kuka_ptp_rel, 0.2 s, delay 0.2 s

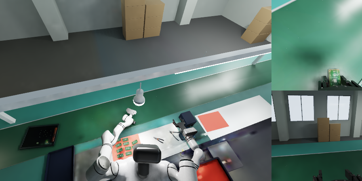R joints -10 121 -55 -103 -103 -60 118, 419 -334 226, 93 24 -28, 25 -97 0, 64. L joints -59 -118 100 42 151 60 -194, 484 79 15, 36 -12 -93, -34 -94 -1, 40. Camera -78 63 1262, 62 -1 -78, 3 -100 3

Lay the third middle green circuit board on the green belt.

L: PTP_REL {A1 0.32, A2 0.76, A3 -0.14, A4 2.66, A5 -0.11, A6 2.45, A7 -0.46}
L: GRIP(41.3)
